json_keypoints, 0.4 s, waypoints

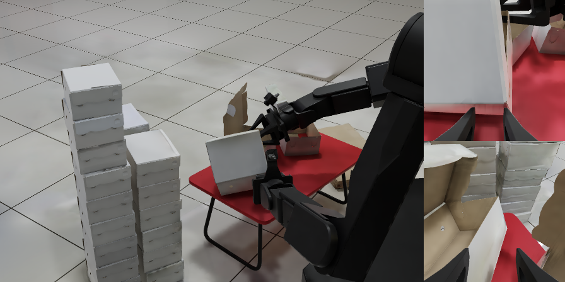R 531 -11 128, 49 79 -36, 85 -52 3, 41. L 421 76 77, 74 -61 -29, -63 -78 1, 25. Camera -272 1057 871, 58 -65 -49, -75 -66 -1
{"right": {"points": [471.5, -105.9, 172.0, 504.7, 4.9, 127.7, 556.9, -27.0, 129.3]}, "left": {"points": [332.1, 148.3, 111.8, 407.1, 58.3, 77.5, 435.2, 92.9, 77.1]}}

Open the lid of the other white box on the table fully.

{"right": {"points": [450.9, -98.3, 161.5, 495.2, 8.8, 117.6, 544.1, -29.3, 117.8]}, "left": {"points": [347.8, 172.6, 108.3, 412.6, 76.1, 71.4, 443.8, 106.8, 72.0]}}
